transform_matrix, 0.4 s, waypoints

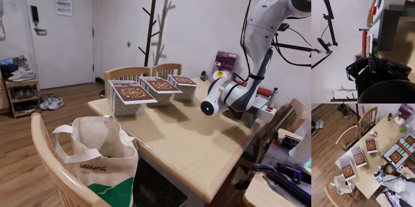R 381 -178 142, -6 -100 -1, -3 2 -100, 4. Camera 152 821 439, 58 -70 -42, -71 -68 15
matrix: -0.998 -0.026 -0.056 0.381 0.055 0.016 -0.998 -0.178 0.026 -1.000 -0.015 0.142; gripper: 0.004

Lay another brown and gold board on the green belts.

matrix: -0.999 -0.003 -0.040 0.384 0.040 -0.002 -0.999 -0.191 0.003 -1.000 0.002 0.128; gripper: 0.000
